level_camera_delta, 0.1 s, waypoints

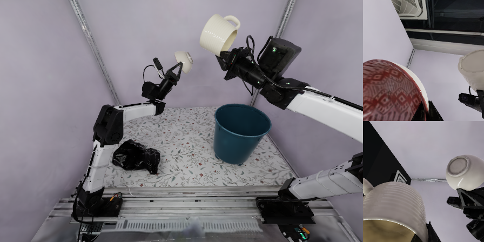R 134 111 506, -59 -26 77, -21 96 17, 7. L -14 176 621, 64 -72 28, 14 -25 -96, 5. Camera 650, -3 64 76, 100 4 0

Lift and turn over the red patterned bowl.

R558565472473510442493 L531518442540485562495
